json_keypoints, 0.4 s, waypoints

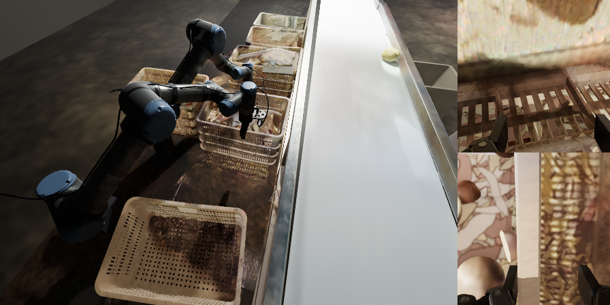R 514 362 256, -1 0 -100, 2 -100 0, 51. L 456 752 98, 20 -43 -88, 98 1 22, 70. Camera 670 -434 1122, -18 59 -79, 95 30 0
{"right": {"points": [514.9, 361.9, 375.9, 513.7, 397.8, 256.0, 514.8, 326.8, 255.8]}, "left": {"points": [431.8, 803.0, 203.7, 500.4, 752.3, 107.9, 412.3, 751.2, 88.1]}}

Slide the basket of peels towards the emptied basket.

{"right": {"points": [517.1, 360.4, 378.8, 516.3, 396.1, 259.0, 517.2, 325.8, 258.6]}, "left": {"points": [433.2, 798.6, 205.1, 501.1, 746.3, 109.8, 413.5, 744.7, 90.5]}}
